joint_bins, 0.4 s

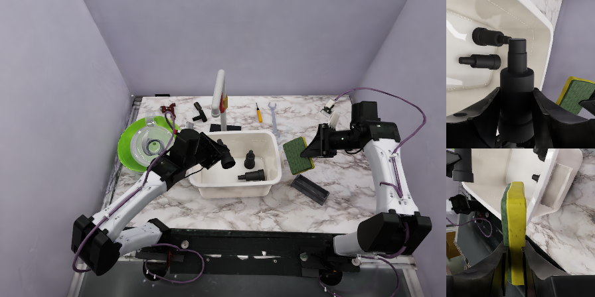R joints -1 84 87 -71 -52 -6, 274 -177 280, 25 78 -57, 38 -62 -69, 13. L joints -31 61 50 -20 2 -72, 281 100 235, 72 -46 -52, 27 -51 82, 37. Camera -162 30 974, 53 8 -85, 10 -99 -3

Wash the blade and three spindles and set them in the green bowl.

128 128 128 128 128 128 0 168 138 156 82 164 192 0
